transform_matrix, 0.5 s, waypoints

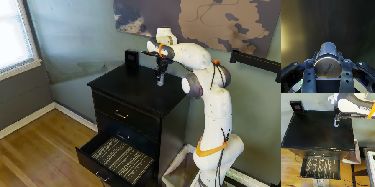R 535 -361 100, 0 1 -100, -1 -100 -1, 44. Camera -101 733 791, 50 -67 -55, -81 -59 0
matrix: 1.000 -0.007 -0.004 0.535 -0.007 -1.000 0.008 -0.361 -0.004 -0.008 -1.000 0.100; gripper: 0.044

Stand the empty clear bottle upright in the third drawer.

matrix: 1.000 0.023 0.000 0.527 0.023 -1.000 0.001 -0.143 0.000 -0.001 -1.000 0.100; gripper: 0.005
